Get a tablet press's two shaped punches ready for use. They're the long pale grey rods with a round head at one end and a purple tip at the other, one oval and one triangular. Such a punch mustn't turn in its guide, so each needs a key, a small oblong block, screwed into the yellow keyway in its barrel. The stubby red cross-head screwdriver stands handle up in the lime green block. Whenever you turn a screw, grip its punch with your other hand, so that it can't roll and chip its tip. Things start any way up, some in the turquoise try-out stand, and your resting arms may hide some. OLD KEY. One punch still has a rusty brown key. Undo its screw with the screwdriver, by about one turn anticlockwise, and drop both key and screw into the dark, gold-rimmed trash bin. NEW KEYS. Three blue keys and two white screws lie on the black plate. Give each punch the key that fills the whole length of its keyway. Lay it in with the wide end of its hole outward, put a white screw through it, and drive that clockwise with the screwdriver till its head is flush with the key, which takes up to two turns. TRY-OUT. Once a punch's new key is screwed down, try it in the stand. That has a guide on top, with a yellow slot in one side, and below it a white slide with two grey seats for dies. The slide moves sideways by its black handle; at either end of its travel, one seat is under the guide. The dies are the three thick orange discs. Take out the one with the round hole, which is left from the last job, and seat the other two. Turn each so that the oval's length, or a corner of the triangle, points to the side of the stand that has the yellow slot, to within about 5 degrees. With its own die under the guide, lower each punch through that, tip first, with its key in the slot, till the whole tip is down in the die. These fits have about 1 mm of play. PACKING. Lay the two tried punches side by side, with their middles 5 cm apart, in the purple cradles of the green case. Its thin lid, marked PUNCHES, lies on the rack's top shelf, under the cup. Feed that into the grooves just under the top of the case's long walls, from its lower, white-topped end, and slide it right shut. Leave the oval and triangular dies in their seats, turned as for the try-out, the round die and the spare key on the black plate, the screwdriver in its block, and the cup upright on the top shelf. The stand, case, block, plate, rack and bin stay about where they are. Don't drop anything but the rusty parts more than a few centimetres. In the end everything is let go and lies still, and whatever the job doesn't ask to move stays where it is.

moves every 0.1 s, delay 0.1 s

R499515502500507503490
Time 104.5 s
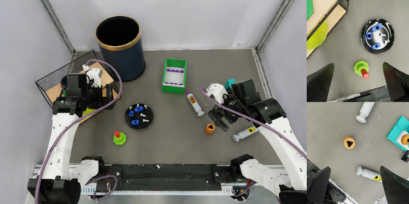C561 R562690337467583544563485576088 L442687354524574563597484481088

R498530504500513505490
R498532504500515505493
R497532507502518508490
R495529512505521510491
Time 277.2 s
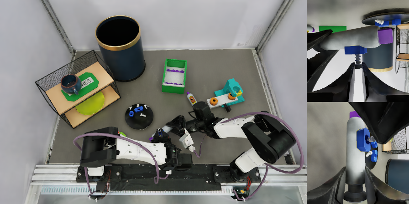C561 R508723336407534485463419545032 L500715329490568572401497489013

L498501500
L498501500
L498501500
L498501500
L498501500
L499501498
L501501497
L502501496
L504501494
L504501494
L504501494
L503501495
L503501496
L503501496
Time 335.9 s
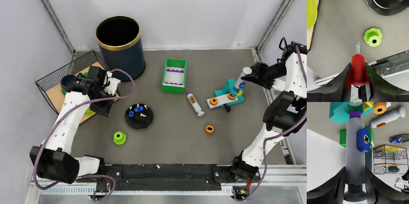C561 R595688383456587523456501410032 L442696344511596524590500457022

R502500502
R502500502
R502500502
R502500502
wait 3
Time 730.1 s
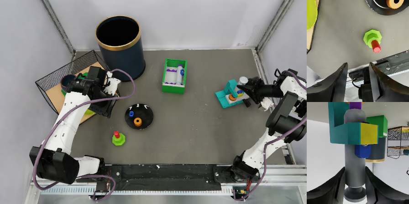C561 R596703383439565544441499419032 L442696344511596524590501456039

R498470500
R499471500
R498471500
R498471500
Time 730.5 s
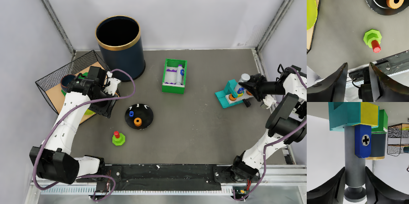C561 R596698383439566544441499419032 L442696344511596524590501456039

R498471500
R498471500
R498471500
R491470503505495496490
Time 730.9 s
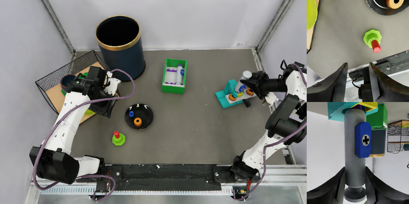C561 R596692383438566544441498419032 L442696344511596524590501456039

R484468506506491491490
R475473509508486486490
R466481510509482483490
R462491510509479482490
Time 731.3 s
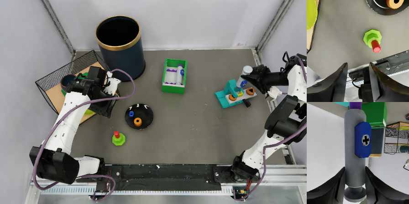C561 R590685385442571540452509413032 L442696344511596524590501456039

R464496510509479481490
R468498512510480480490
R470503514510480480490
R470508516510480480490
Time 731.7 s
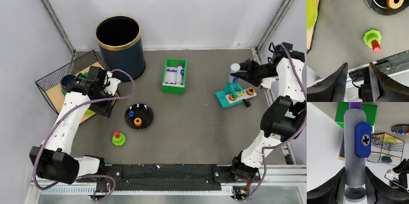C561 R580684387447577535471522407032 L442696344511596524590501456039

R470511518510479480490
R470513519511479480490
R470513520512479480490
R470513520513479480490
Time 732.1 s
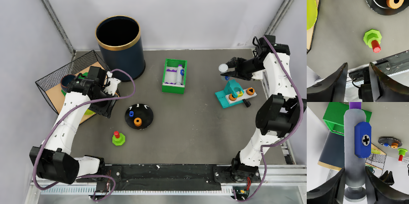C561 R568687389455585528499531405032 L442696344511596524590501456039

R471512523514479480490
R471513526515479480490
R470513527516479480490
R470515527517480481490
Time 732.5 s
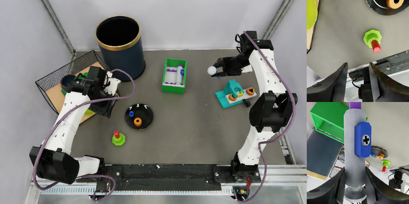C561 R560691391463589526522535409032 L442696344511596524590501456039

R469514528518479481490
R469514530519479481490
R468513532520479481490
R467513533520480481490
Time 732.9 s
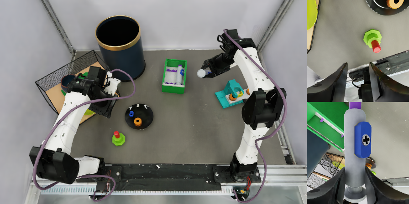C561 R550696394472592527547538420032 L442696344511596524590501456039

R467513532520480482490
R466512534521480482490
R465512534522480482490
R464511535522480482490
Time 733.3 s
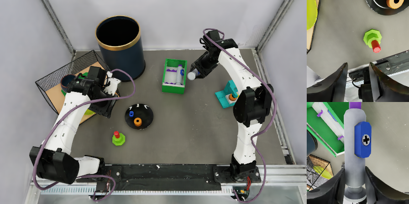C561 R539702397481593532568536436032 L442696344511596524590501456039

R462510536523480483490
R461509537523480483490
R462508537524481483490
R472502533521486488490
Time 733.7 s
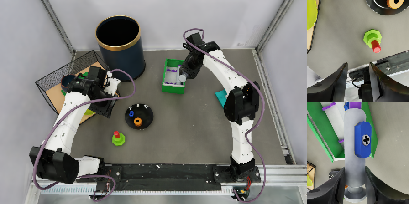C561 R529707401487591539585530457032 L442696344511596524590501456039

R474499532520488489490
R476496532519490491490
R476496533520490491490
R477497529518492493490
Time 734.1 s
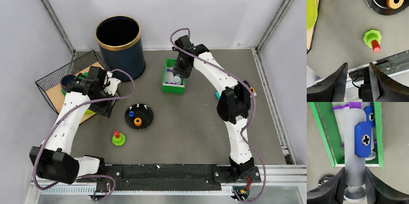C561 R523710405491588546592525471032 L442696344511596524590501456039

R480499524515494495490
R484500524514497497490
R487500524514498498490
R487501524513499498490
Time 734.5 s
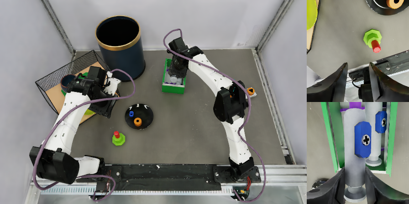C561 R520711406491587549595522478032 L442696344511596524590501456039

R487504521512499498490
R487508518511499498490
R487510517510498498490
R488508516509499498490
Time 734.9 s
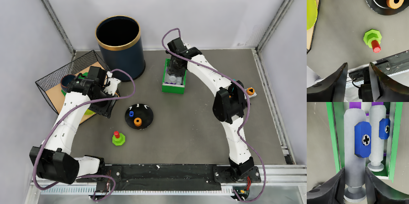C561 R519713408491585552596521481032 L442696344511596524590501456039

R490504516509500499490
R491502516509501499490
R491500515509501499490
R491500515509501499490
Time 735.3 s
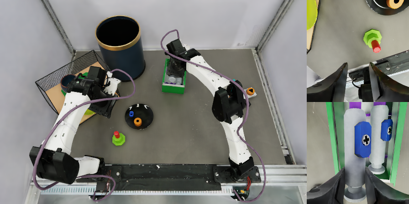C561 R518714408492585552596521482032 L442696344511596524590501456039

R491500514508501500490
R491500513508500500490
R494500511506500501490
R497499509505501501490
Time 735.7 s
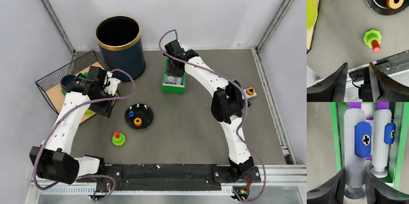C561 R516714410493582556596520483032 L442696344511596524590501456039

R499498507503501501490
R500498504
hold
hold
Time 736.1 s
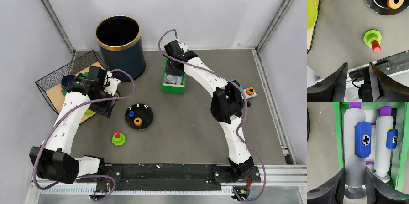C561 R516714412493581559596521483032 L442696344511596524590501456039

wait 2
R501505499
R501511498
R501516498
R501518499
R499514501
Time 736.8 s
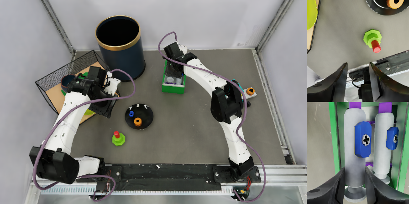C561 R517719411494582557597519483032 L442696344511596524590501456039

R498512503
R498511503
R499510503
R499509503
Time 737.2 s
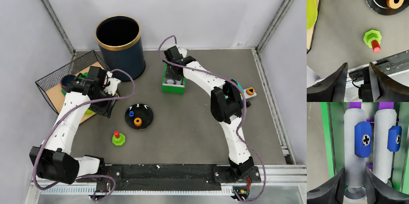C561 R516723411493581558596520483032 L442696344511596524590501456039

R499510502
R499511501
R500512501
R500509501
